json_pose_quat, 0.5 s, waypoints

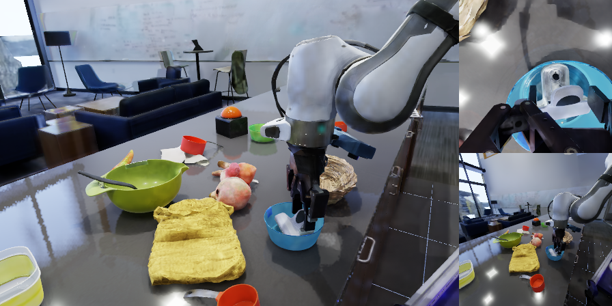R 298 264 45, -1 0 -100, -90 44 1, 55. Camera -28 686 399, 75 -55 -37, -60 -80 -4
{"arm": {"position": [0.298, 0.264, 0.045], "rotation": [0.002, 0.527, -0.850, -0.004], "gripper": 0.055}}

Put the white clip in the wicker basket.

{"arm": {"position": [0.298, 0.264, 0.042], "rotation": [0.001, 0.527, -0.850, -0.002], "gripper": 0.003}}
